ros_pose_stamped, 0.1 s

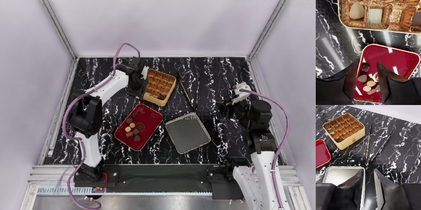R 248 -238 247, 88 41 -25, 43 -90 0, 22. L 374 129 103, 34 -14 -93, -30 -95 4, 35. Camera -186 22 938, 52 0 -86, 1 -100 0
right_pose: {position: {x: 0.2483, y: -0.2377, z: 0.2471}, orientation: {x: -0.770, y: -0.172, z: -0.599, w: 0.134}}
right_gripper: {position: 0.0221}
left_pose: {position: {x: 0.3737, y: 0.1293, z: 0.1028}, orientation: {x: 0.971, y: -0.147, z: 0.182, w: 0.046}}
left_gripper: {position: 0.0353}

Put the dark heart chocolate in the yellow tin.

right_gripper: {position: 0.0217}
left_pose: {position: {x: 0.3496, y: 0.1248, z: 0.1126}, orientation: {x: 0.971, y: -0.080, z: 0.219, w: 0.050}}
left_gripper: {position: 0.0347}
